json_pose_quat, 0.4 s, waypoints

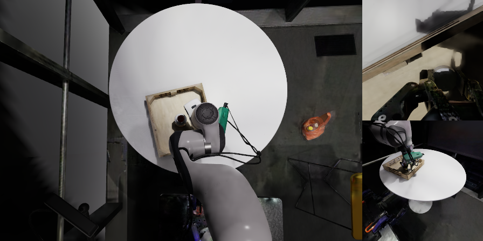R 553 82 16, 0 0 -100, -97 24 0, 38. Camera 453 158 910, 14 0 -99, 1 -100 0
{"arm": {"position": [0.553, 0.082, 0.016], "rotation": [0.001, 0.616, -0.788, 0.002], "gripper": 0.038}}

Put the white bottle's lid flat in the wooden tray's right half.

{"arm": {"rotation": [0.002, 0.616, -0.788, 0.002], "gripper": 0.078}}
